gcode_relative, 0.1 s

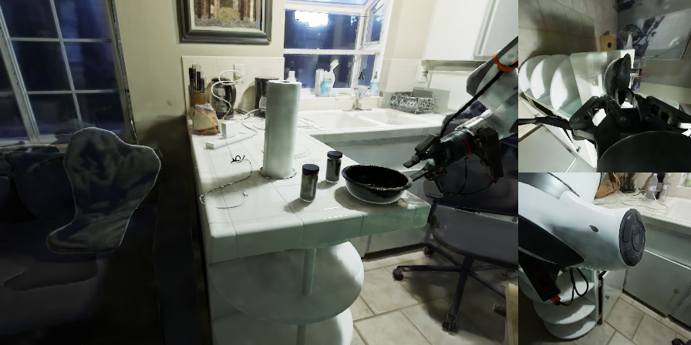R 406 -234 64, 58 65 -49, 34 35 87, 42. Camera 295 575 341, 58 -72 -38, -78 -63 1

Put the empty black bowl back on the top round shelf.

G91 G1 X1.3 Y1.5 Z-1.3 A0.0 B0.0 C0.0 S41.9
